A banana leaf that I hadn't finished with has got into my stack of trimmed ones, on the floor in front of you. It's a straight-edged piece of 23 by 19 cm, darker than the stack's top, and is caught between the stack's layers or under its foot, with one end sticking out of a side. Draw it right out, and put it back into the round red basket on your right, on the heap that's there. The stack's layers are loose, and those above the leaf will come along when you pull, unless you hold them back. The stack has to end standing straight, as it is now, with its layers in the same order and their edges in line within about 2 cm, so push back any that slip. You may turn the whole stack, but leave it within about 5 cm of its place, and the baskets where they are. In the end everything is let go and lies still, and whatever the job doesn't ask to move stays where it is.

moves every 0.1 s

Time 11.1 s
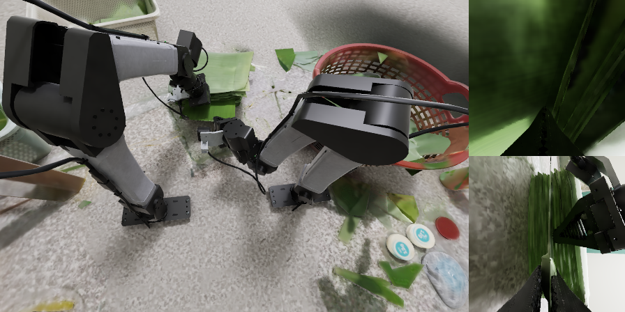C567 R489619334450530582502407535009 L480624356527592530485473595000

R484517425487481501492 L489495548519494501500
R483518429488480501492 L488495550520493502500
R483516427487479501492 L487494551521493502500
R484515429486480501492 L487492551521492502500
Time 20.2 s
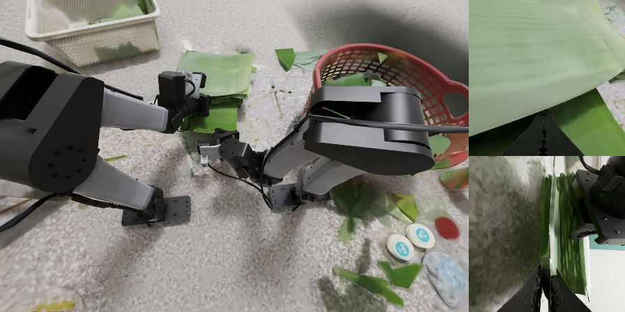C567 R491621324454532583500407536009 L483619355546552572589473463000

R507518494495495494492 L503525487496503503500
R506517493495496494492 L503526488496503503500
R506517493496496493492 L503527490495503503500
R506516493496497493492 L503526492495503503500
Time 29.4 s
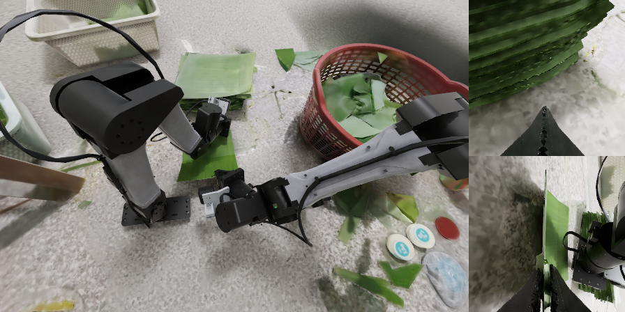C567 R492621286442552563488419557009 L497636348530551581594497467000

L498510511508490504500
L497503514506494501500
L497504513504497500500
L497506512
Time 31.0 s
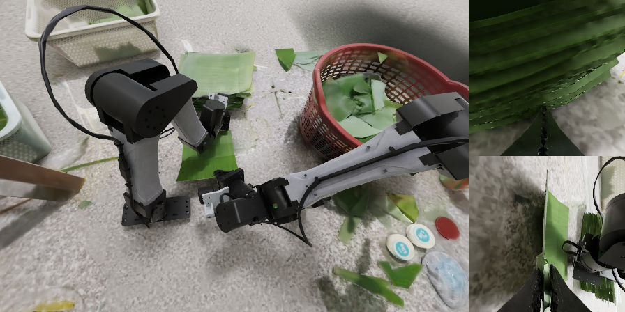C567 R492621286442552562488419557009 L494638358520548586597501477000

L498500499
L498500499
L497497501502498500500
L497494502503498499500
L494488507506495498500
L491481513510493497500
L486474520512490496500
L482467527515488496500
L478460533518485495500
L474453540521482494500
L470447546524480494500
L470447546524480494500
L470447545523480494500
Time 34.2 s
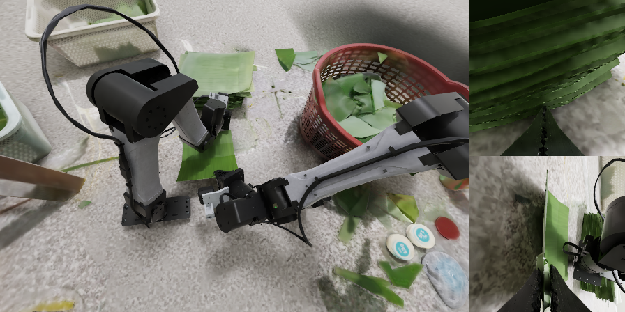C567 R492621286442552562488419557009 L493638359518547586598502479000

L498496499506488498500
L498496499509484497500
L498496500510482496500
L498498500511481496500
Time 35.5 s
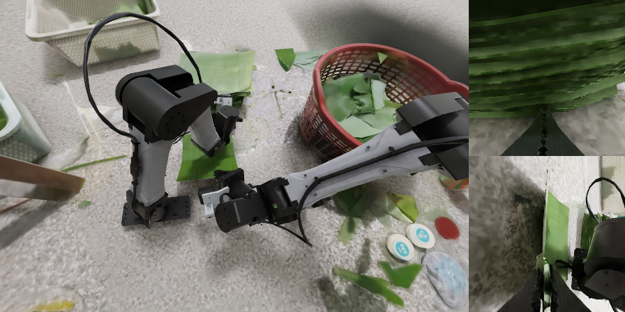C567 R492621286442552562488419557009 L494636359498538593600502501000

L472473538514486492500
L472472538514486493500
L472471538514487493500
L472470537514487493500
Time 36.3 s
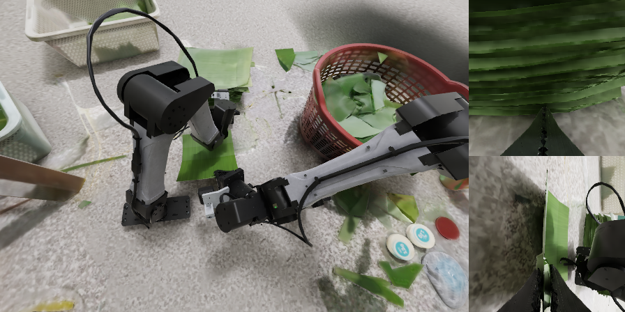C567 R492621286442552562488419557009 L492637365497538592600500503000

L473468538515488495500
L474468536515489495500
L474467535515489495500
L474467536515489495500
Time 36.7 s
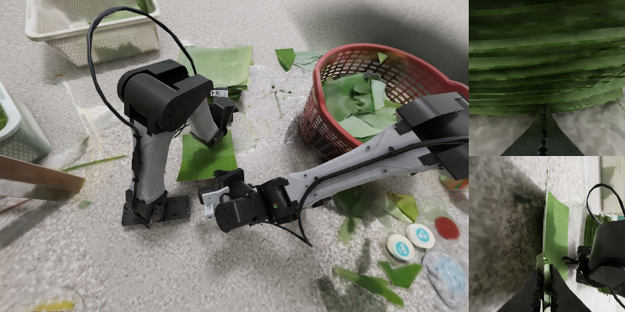C567 R492621286442552562488419557009 L491637368496538592600500504000

L474466535515489495500
L474466535515489495500
L475466534516489495500
L475466533516489495500
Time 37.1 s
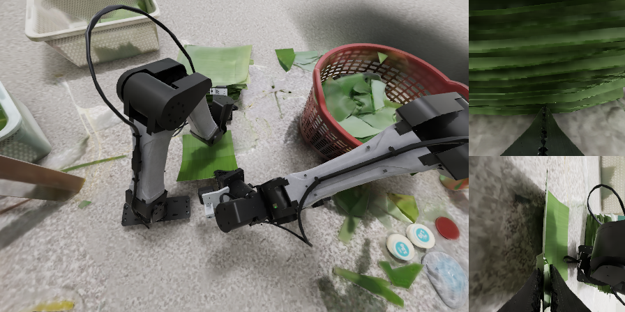C567 R492621286442552562488419557009 L490637369496539592600500504000

L476466532516489495500
L476466531516489495500
L476466530516489495500
L476466530516489495500
L476466530516489495500
L476466530516489495500
L476466530516489495500
L478469526514490495500
L481473522512492496500
L487481512508495497500
L493489503504498498500
L496493493501500499500
L500497483498503500500
L497492475497505501514
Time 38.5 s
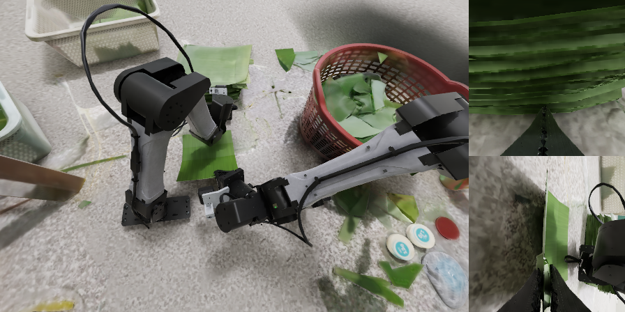C567 R492621286442552562488419557009 L489635369496538592600500504001

L496491469496507502506
L488488467493508503507
L483487468491509503500
L484493474490509503500
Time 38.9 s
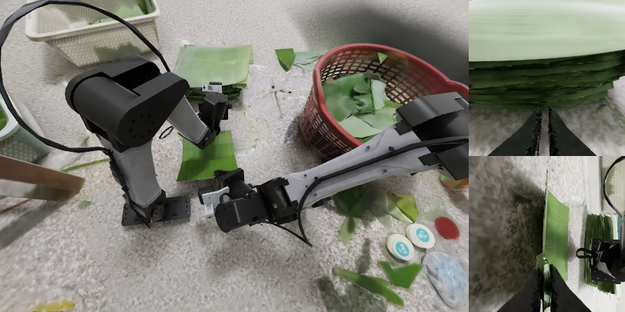C567 R492621286442552562488419557009 L486624362499537593600498502009

R500499500 L480494477489508504510
R501498501 L477500477486508506510
R501497501 L473500473483509507505
R501494504499501500492 L472496473483509506511
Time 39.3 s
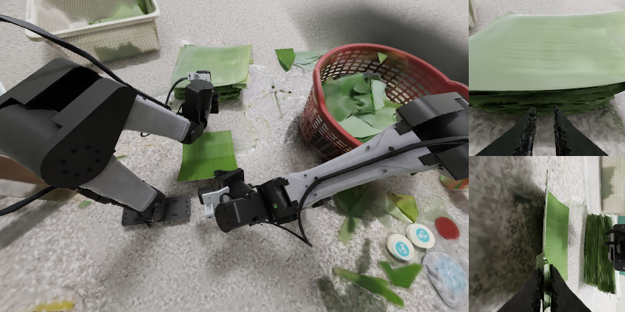C567 R492621286442552562488419557009 L477613360500540592600497501021

R502490507 L473499472482510506511
R503486509498502500492 L474504470481511506506
R504481513 L476507470480511506512
R506479515498502498492 L477503472480510505512
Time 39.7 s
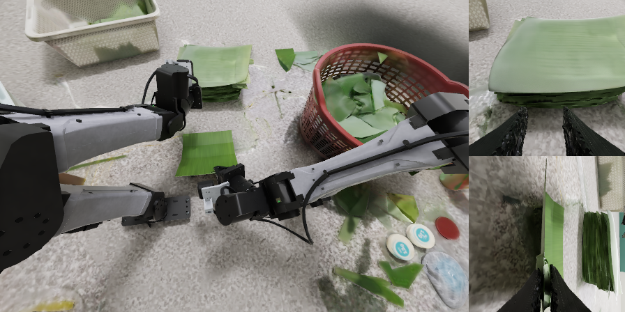C567 R492617289442553562492420560009 L466605354501548588600498500037

R508478518498502497492 L479498474481510504506
R510472522497502496492 L474489473481509503513
R511467526496502495492 L468486470479509503513
R513462529495503495492 L464484466478508503520
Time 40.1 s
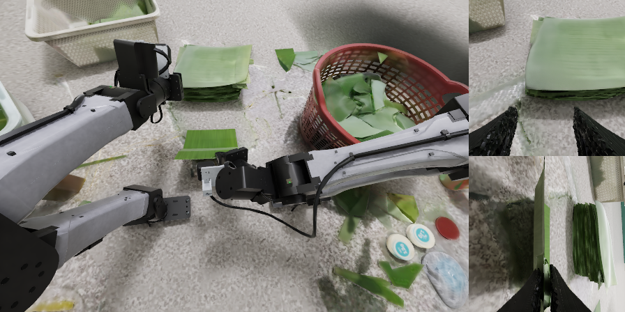C567 R493609296445554564497422563009 L455595351500555584600500501053

R515461528495502494492 L464485464476508502513
R518462525495501493492 L466488462475508501519
R520462524494501493492 L467490461474508499513
R521460523494501493492 L470491462475509498518
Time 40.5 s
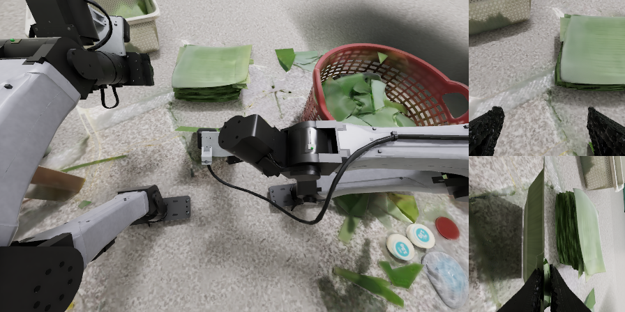C567 R497592309451557566504426567009 L435579343494566575600503506080

R522458522494502494492 L474492464475509497512
R521462518495501495492 L487504471478510496511
R520466515495500495492 L498512477481511495505
R517475512495499494492 L506518481484511494500
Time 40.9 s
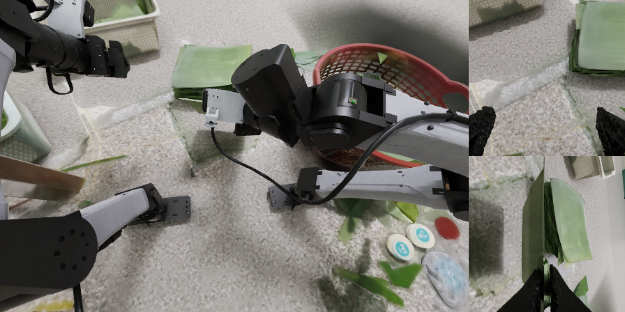C567 R502577318456559567509428569009 L426572336493575566600505505093

R515476512494499494492 L509517488488509494500
R513477511494499495492 L511515493491508494500
R511478509495499496492 L512515496493507494500
R508486504496498497492 L511513498494507494500
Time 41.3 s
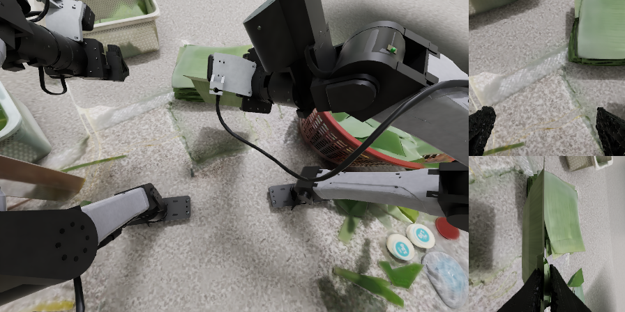C567 R506568323459562567511431571009 L426573334495578562600504503093

R507490502496498497492 L510513499495506495500
R507492502496498497492 L510512499496506495500
R506489503497499498492 L508510499497505495500
R505489502 L506508499497503496500
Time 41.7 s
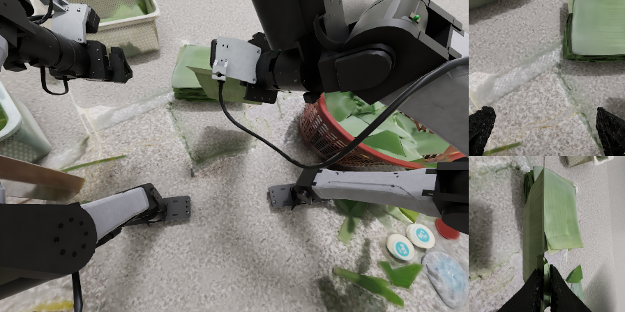C567 R508564326461564566511432573009 L428575334500580560600501499093

R504491501 L504507499498502498500
R503494500498498498492 L502505499
R503494500 L501503499
R503494500498499499492 L501503499
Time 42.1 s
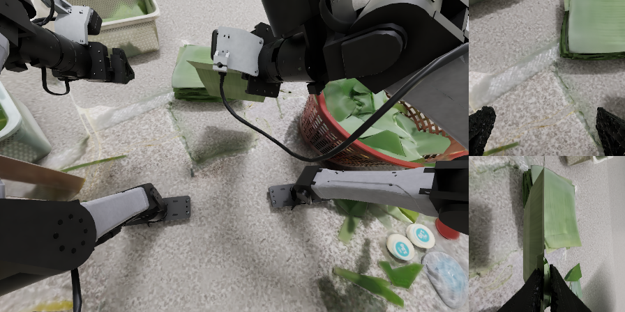C567 R508562327462565566511433573009 L428575334502580559600499497093

R504492501 L500503499
R503493501 L500502499
R502496499
R501498498
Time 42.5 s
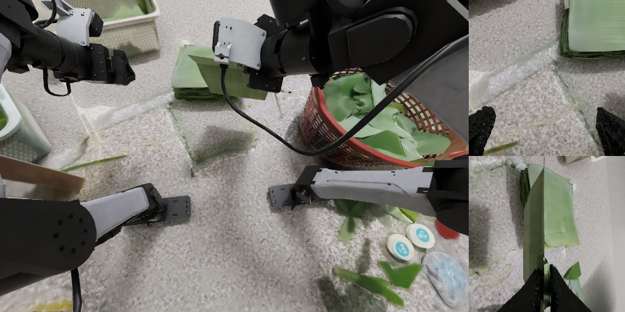C567 R509560328463566566512433573009 L428576334502581559600499497093

R501499497
R501499497
R500498498
R500498498
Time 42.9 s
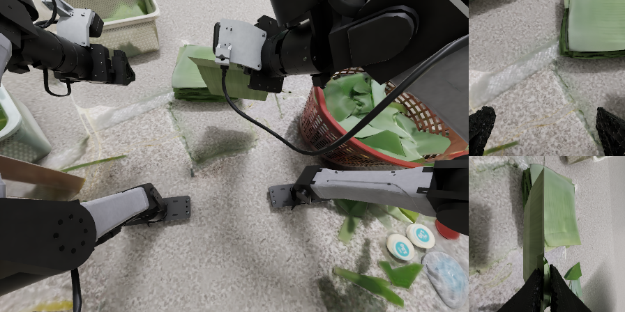C567 R509560328463566565510434574009 L428576334502581559600499497093

R500498499
hold
hold
hold
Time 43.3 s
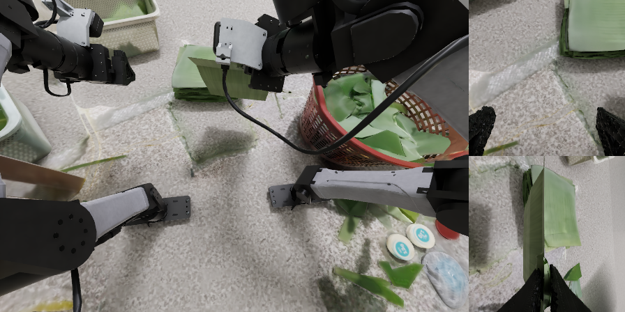C567 R509560327462567564510434574009 L428576334502581559600499497093

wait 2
R502495502501501500492
R504490503502502499492
R509479507505503499492
R512472510507505498492
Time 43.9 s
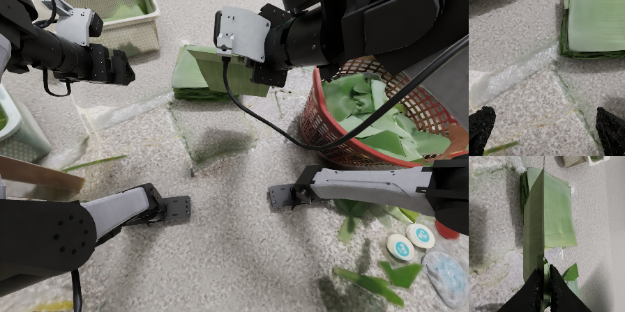C567 R510555328461565566511432573009 L428576333502581559600499497093

R519461515510507496492
R524454518512509494492
R533454520513512493492
R540457520512514492492
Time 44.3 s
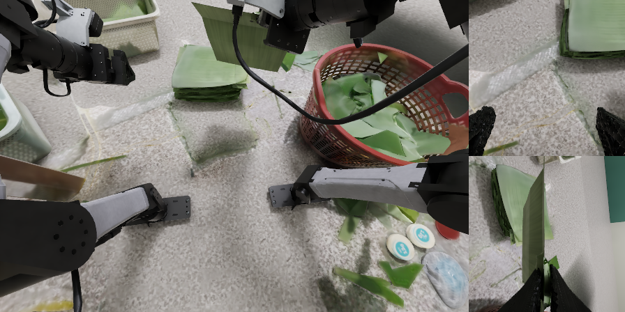C567 R516539334467556576516424563009 L428576333502581559600499497093

R545469517510515492492
R546478515508515492492
R542486512505514492492
R544488510505514493492
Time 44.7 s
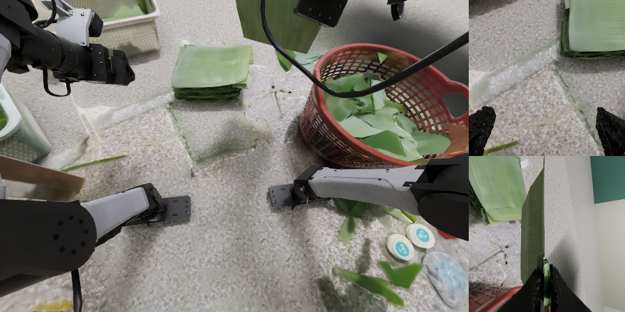C567 R529531339481551584521418554009 L428576333502581559600499497093

R546488509505514495492
R548491509505515495492
R535492504504510496492
R533490501505509497492
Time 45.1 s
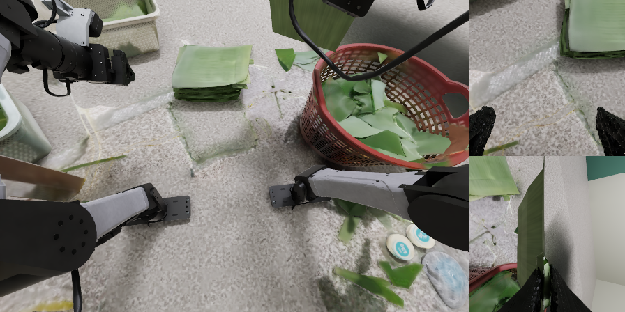C567 R541530343496549587524416549009 L428576333502581559600499497093

R535490501505509498492
R543489502506511498492
R530490501505507499492
R527491500505506500492
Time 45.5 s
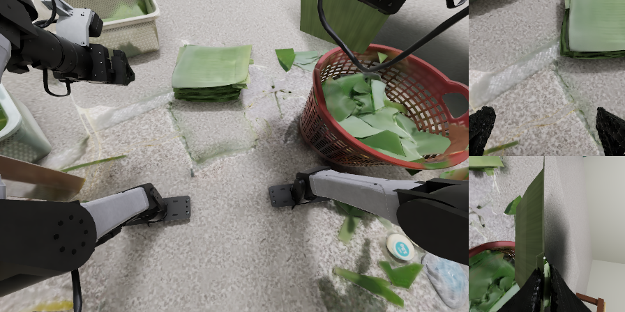C567 R556528343510548587528414543009 L428576333502581559600499497093

R529492500505506500492
R538492500506509500492
R526492500506506500492
R523494499505504499492
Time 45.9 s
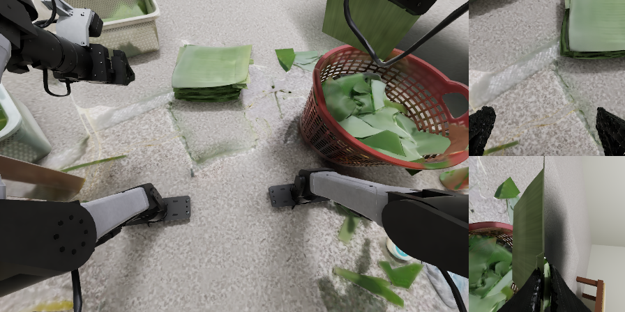C567 R568527342520546586533414539009 L428576333502581559600499497093

R527497498505505499492
R538499496504508499492
R527498497504505500492
R524496498505503499492
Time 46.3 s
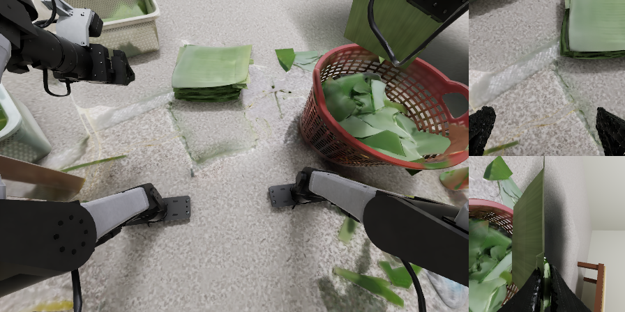C567 R580528340530546583537414535009 L428576333502581559600499497093

R526497499505503499492
R535498496505506499492
R526496498505503499492
R524496500505502498492
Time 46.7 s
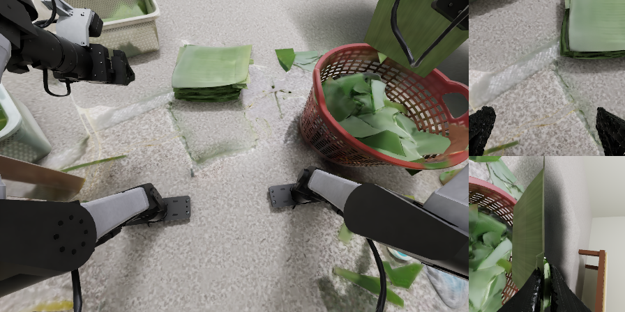C567 R591528337538546580540414530009 L428576333502581559600499497093

R527497500504503498492
R537499498504506498492
R528500501503503498492
R528506504503502498492
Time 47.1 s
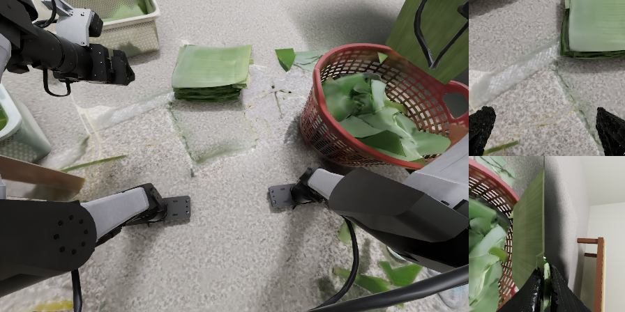C567 R602528333545545577543413525009 L428576333502581559600499497093

R530511504503503498492
R532511502503504498492
R530516502503504498492
R527521504504503497492
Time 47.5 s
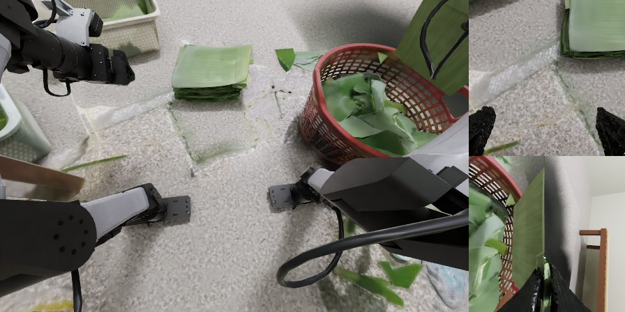C567 R612535332550546573546414523009 L428576333502581559600499497093

R521519505504501497492
R515520503504501496492
R511519503506500494492
R508519503506500494492
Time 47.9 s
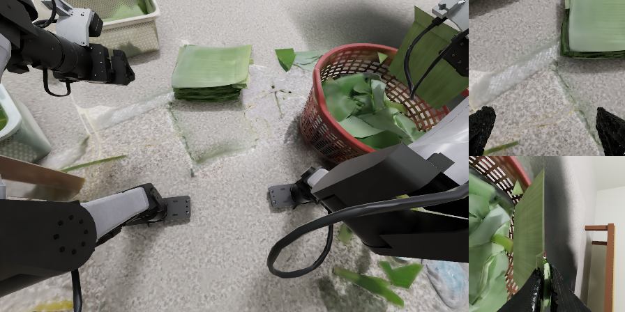C567 R616545332551548571548415523009 L428576334502581559600500497093

R509523503505500495492
R509524504505500495492
R507519503505500496492
R502522502504500497492
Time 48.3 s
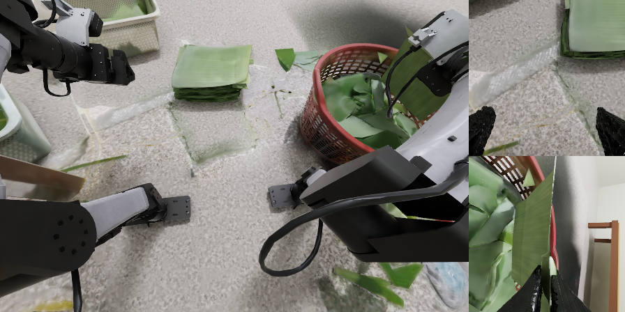C567 R619556331553548570548415522009 L428576334502581559600500497093

R498527501504499499492
R491536499502499502492
R486538499501499504492
R484533499501500506492
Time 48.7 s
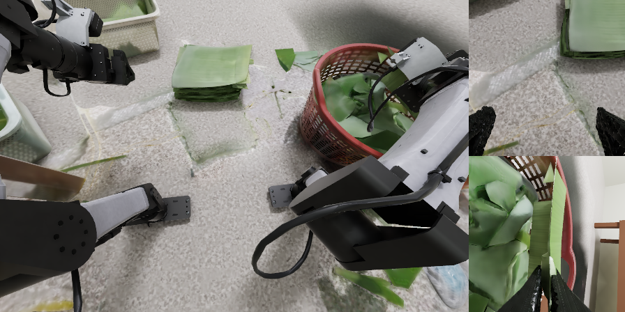C567 R616568329551551569551417523009 L428576334502581559600500497093

R483533499501501507492
R484534500501501508492
R486535499500501509492
R491525500500502507492
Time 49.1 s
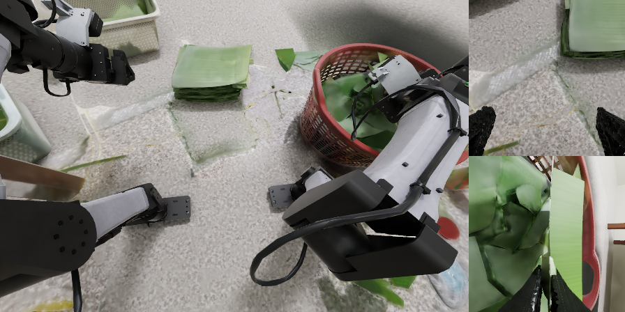C567 R612577328547556569556421525009 L428576334502581559600500497093

R492522501500501506492
R492522501500501506492
R492525499499501507492
R493519500500501506492
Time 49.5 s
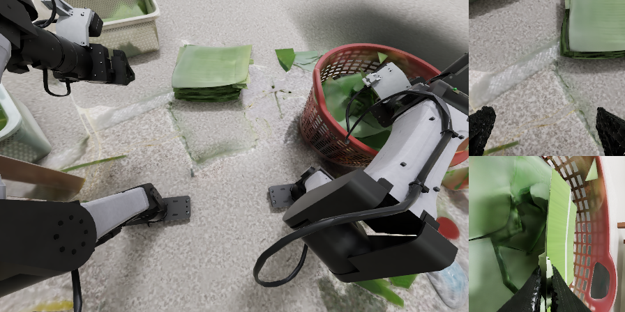C567 R610583328544559567561425526009 L428576334502581559600500497093

R493516501500501505492
R492516501500501505492
R492518500500500506492
R493518500500500505492
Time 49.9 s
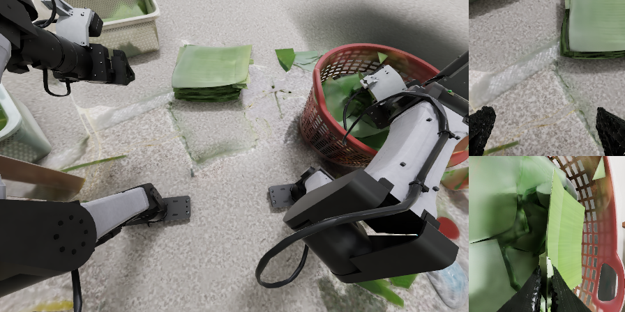C567 R609585328543561567563427526009 L428576334502581559600500497093

R493515500500500505492
R493515500500500505492
R493515501500500505492
R493515501500500505492
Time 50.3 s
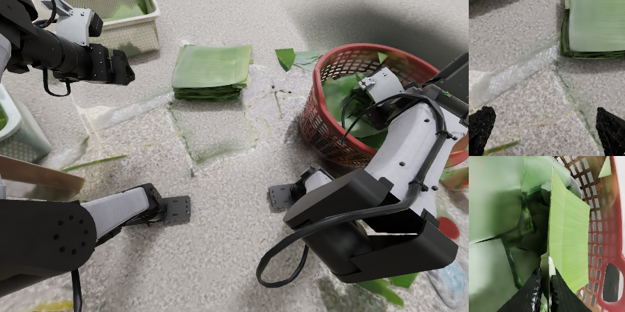C567 R609587328542562566564428527009 L428576334502581559600500497093

R493514501500500505492
R493512501500500504492
R494511501500500504492
R494511501500500504492
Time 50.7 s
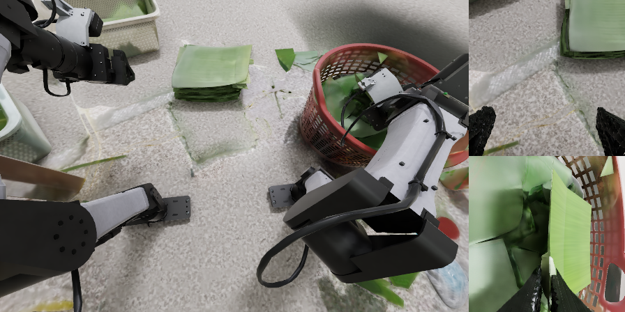C567 R609587328542563566565429526009 L428576334502581559600500497093

R494511501500500504492
R494509501
R496505501
R498501501
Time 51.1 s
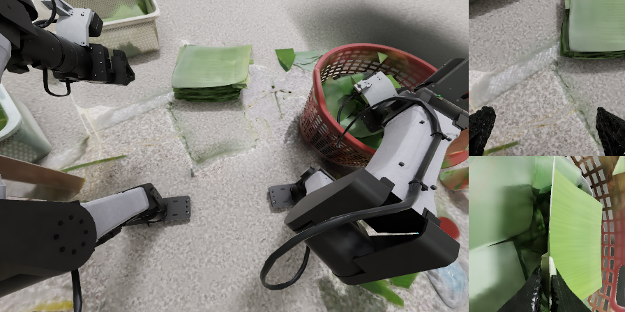C567 R608591328539565565568432527009 L428576334502581559600500497093

hold
R500498500
hold
hold
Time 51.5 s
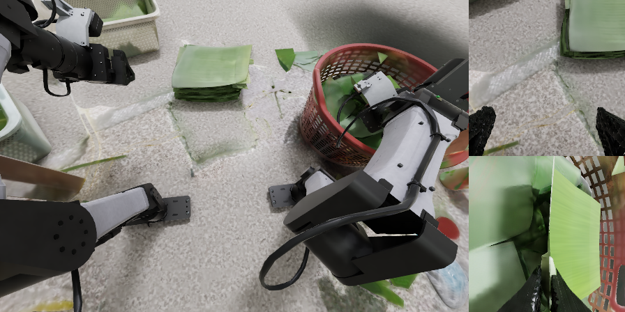C567 R607590328540564566568431526009 L428576334502581559600500497093

hold
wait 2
R500498501500499500514
R500497501500499500507
R499495500500499501520
